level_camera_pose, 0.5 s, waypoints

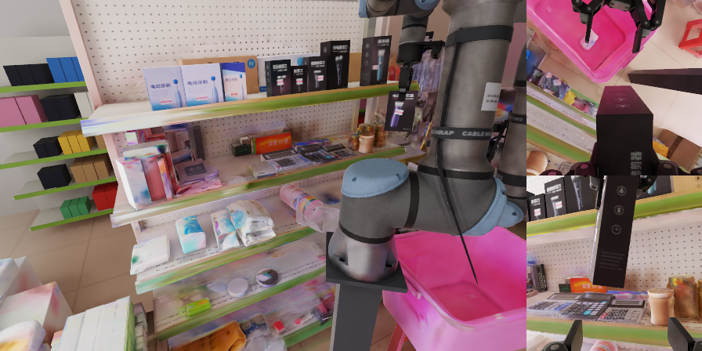R 554 300 845, -71 -4 70, 69 10 71, 75. L 474 167 929, -11 96 -24, -53 -27 -81, 39. Camera 146, -2 43 90, 100 5 0
R639575461429496570569510571075 L619542482489596476447473419039

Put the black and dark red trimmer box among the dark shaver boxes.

R640625458435545561538450578085 L601504491500600492521492403000
